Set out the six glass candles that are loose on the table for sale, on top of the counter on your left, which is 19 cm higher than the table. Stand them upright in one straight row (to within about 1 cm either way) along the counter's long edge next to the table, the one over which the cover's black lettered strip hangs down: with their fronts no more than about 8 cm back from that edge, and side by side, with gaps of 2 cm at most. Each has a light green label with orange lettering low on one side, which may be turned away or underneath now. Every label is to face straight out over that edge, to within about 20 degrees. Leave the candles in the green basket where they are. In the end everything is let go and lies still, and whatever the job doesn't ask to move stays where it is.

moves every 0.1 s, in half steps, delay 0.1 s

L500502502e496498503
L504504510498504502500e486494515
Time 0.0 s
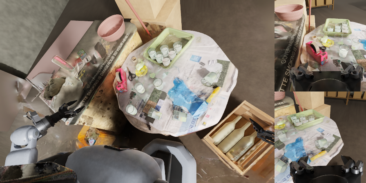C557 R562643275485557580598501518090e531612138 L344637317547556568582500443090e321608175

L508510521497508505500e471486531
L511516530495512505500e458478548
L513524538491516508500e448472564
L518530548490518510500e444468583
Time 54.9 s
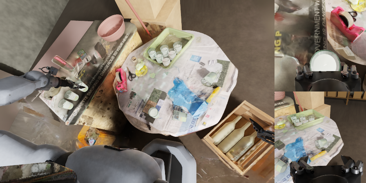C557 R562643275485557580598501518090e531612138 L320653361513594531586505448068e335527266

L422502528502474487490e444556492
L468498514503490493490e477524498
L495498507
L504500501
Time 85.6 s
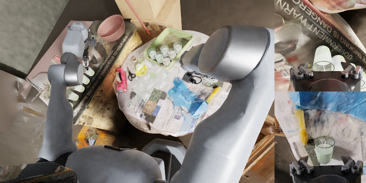C557 R541694350534593517431512572090e527555282 L334648397448585489518499402089e389570315

R504498501
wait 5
R509528506
R518556511502502498500
R517560507
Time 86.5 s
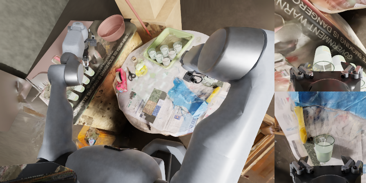C557 R543696352534592517431512572090e527557283 L334648397448585489518499402089e389570315

R516556507e514554512
R517550513e518554509
R513550506
R507540507
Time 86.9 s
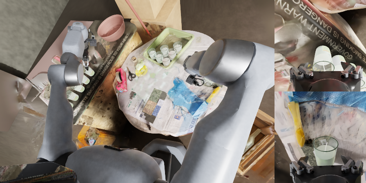C557 R547707353535592517432513572090e528567285 L334648397448585489518499402089e389570315

R503522506
R501518504500500500489
R501518506500500500489e512524498
R501520504500500502492e516524497
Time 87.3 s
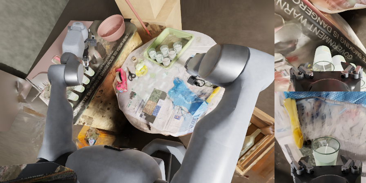C557 R549712354536592517432513572084e529571286 L334648397448585489518499402089e389570315

R498512500500502502465
R498504500500500500467
R496502501500500500477
R496502501500500502485
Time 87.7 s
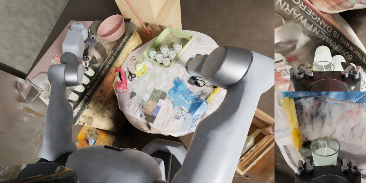C557 R549713354536592517432513572062e530574286 L334648397448585489518499402089e389570315

R496502501500500502485
R496502501500500502485
R496486501
R496472501
R498474502
R500488502
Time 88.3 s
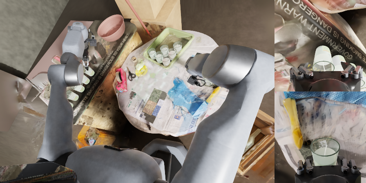C557 R549711354535592517432513572062e531572286 L334648397448585489518499402089e389570315

hold
hold
hold
R497494492499502504490e505490495
R481486471500508520490e521468480
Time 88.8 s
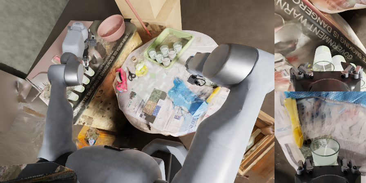C557 R548710354534592516432512572062e532570284 L334648397448585489518499402089e389570315

R458472448503518538490e541444456
R435454432503526554490e556426435
R405436433507528566490e561422420
R387416447512530569490e559428410
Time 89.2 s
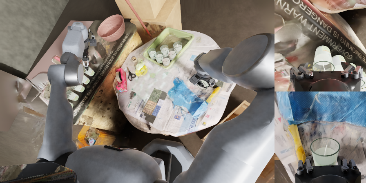C557 R537704343505599516443490582062e539560275 L334648397448585489518499402089e389570315

R385408459513530565490e552440412
R400416475513524552490e538458426
R435442487510514535490e524474453
R474476492504506513490e509490480
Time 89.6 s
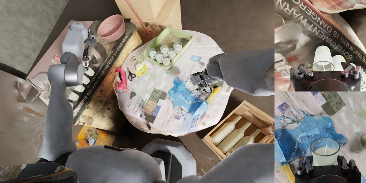C557 R515688337469591527470464588062e549549260 L334648397448585489518499402089e389570315

R495496497
hold
hold
hold
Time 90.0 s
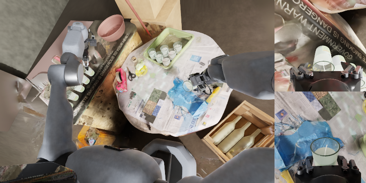C557 R513686336466590529473462588062e550548258 L334648397448585489518499402089e389570315

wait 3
R489498506501500504490e499502504
R458500515502502512490e495510515
R414502531506506523490e487520531
R372500545508510535490e481530544
R345498552510514543490e475542555
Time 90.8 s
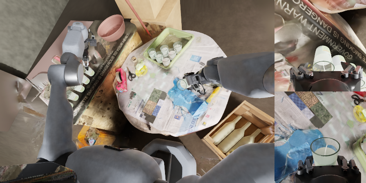C557 R501686341457584533482456588062e548551262 L334648397448585489518499402089e389570315

R330494558509522549490e470552562
R324490559506528556490e467564565
R330488560504536558490e463574565
R348494559500542557490e460582562
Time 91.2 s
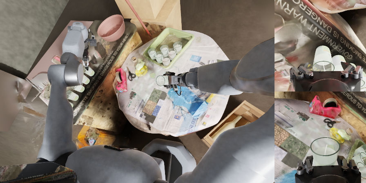C557 R467683354438561549517450585062e542562274 L334648397448585489518499402089e389570315

R369502551496548556490e455590559
R394516543491554550490e454594551
R420534528486556545490e453594543
R439548513481554540490e453594535
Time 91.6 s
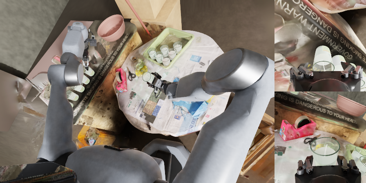C557 R443685366443540572564468569062e533579285 L334648397448585489518499402089e389570315

R459562495477552532490e457586524
R473564484478546526490e462576517
R479560475479538520490e467564510
R488548476482528513490e477546506
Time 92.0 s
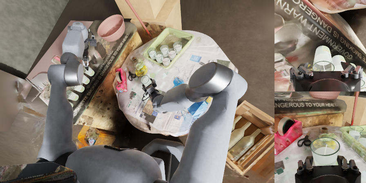C557 R437697365464542583590493543062e525595290 L334648397448585489518499402089e389570315

R487526484489516508490e486528502
R491506495496506503490e494512501
R494498501
R496496503
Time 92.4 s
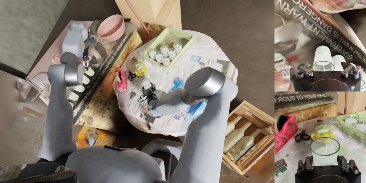C557 R436702362471547583594500533062e522600291 L334648397448585489518499402089e389570315

R496498503
R496498503
R496498501
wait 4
R500516498
R500534498502498502490
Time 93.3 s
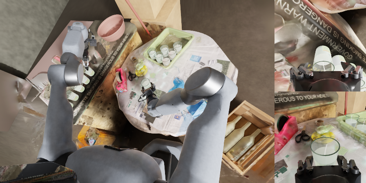C557 R435702362470546584594500533062e522601291 L334648397448585489518499402089e389570315

R502536498
R506530499
R502512502500500500528e507518493
R502506500500500500528e509512494
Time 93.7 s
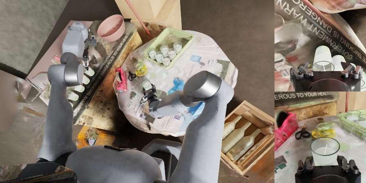C557 R435707362469545584594500534064e521605290 L334648397448585489518499402089e389570315

R506504501498502500522
R506506497498500498507
R506506497
R506506499
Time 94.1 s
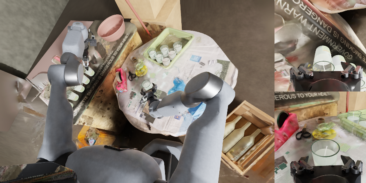C557 R435707362469545584594501534088e522606290 L334648397448585489518499402089e389570315

R504504499
R512490476
R517478458
R510482464
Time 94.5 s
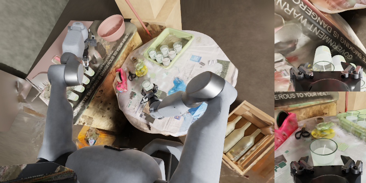C557 R437706360470546584594500534088e523605289 L334648397448585489518499402089e389570315

R505486469
R507484472e521498490
R507486472e523500490
R504488477
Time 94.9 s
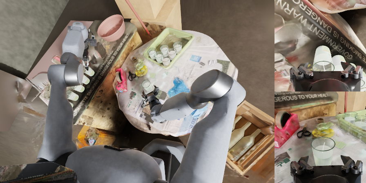C557 R439703354470546584594500534088e527603288 L334648397448585489518499402089e389570315

R500492480
R503492485
R504494487
R502494489
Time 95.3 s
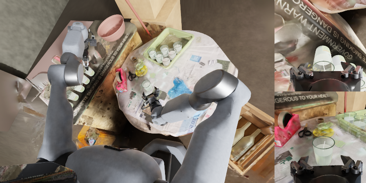C557 R440701350469546583594500534088e529602287 L334648397448585489518499402089e389570315

R502494489
R505494491
R503494491
R501496494
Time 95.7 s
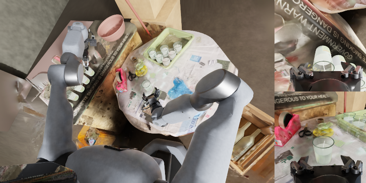C557 R440700349469546583594500534089e530601287 L334648397448585489518499402089e389570315

R501498496
hold
hold
hold
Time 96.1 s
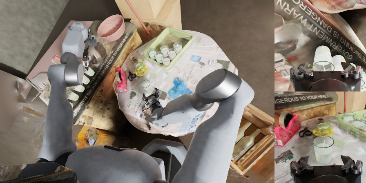C557 R441700348469546583594500534089e531600287 L334648397448585489518499402089e389570315

hold
R509498503e502494500
R533494515503498495500e512474498
R568488529504494487500e525448492
R607478542505492483500e538420483
R645466550504492479500e548398471
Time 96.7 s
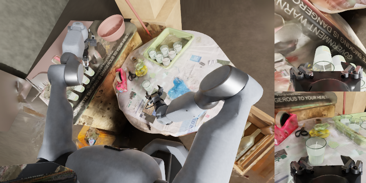C557 R449698352469546583592495538088e534593285 L334648397448585489518499402089e389570315

R675454548504494477500e553384456
R700438542502498477500e554376440
R712426526499500482500e555374421
R719412508498504486500e554378403
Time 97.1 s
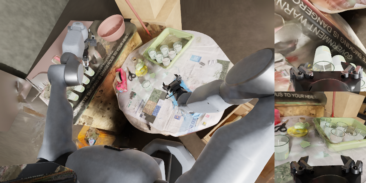C557 R485688360471549582589482542088e544571275 L334648397448585489518499402089e389570315

R715406487496508490500e551390387
R697404467498510498500e546408378
R672408448497510507500e541426373
R643418434498510513500e536444372
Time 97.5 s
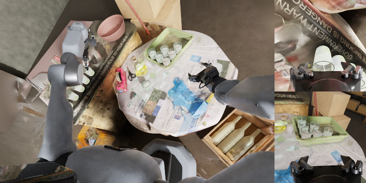C557 R525670355476552582590480539088e554550252 L334648397448585489518499402089e389570315

R610428432499508516500e530464379
R581440431500506520500e525480390
R556450439501506520500e520490403
R538464449501504518500e515500424
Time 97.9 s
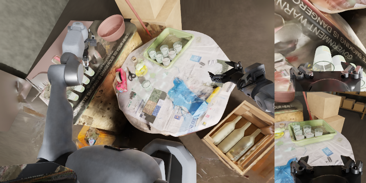C557 R545656341473549583593492535089e560543229 L334648397448585489518499402089e389570315

R518474462502500514500e511504445
R510484478501500508500e507504468
R505494493e502502487
hold
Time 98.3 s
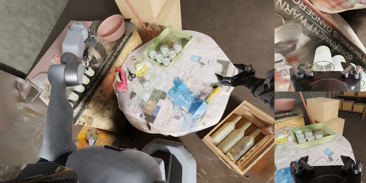C557 R548651335469546583594500535088e563543219 L334648397448585489518499402089e389570315

hold
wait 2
L501502496498500498500e498502500
L510502488495500497500e498492498
L522504476493500495500e501478496
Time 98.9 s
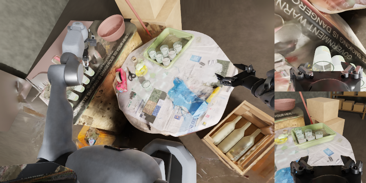C557 R548651335469546583594500535089e563543219 L334648396448585488518498402089e389569315

L543506466489504494500e505462491
L562506459484508493500e508452486
L588508456482514489500e507448484
L600502456482520491500e509440480
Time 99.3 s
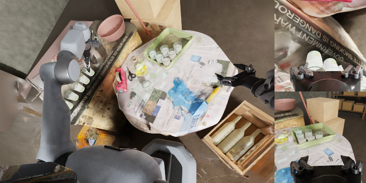C557 R548651335469546583594500535089e563543219 L342649389450585483514489402089e389562313

L617494461482528491500e508438476
L628484465484534493500e508438474
L633476471487538494500e507440472
L630468475491540495500e507444470
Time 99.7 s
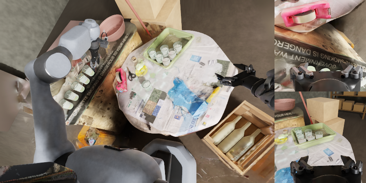C557 R548651335469546583594500535089e563543219 L363646382449584484494477403089e390550309

L620464479496540499500e505450473
L603464484498536500500e504458475
L583472487500528500500e505472481
L549482491500516500500e502484489
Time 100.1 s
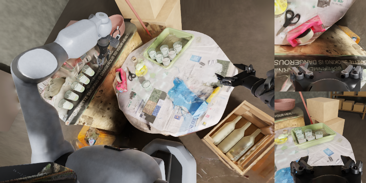C557 R548651335469546583594500535089e563543219 L384639379446584495469475408089e391541304

L522492496500506500500e501494496
L506498497
hold
hold
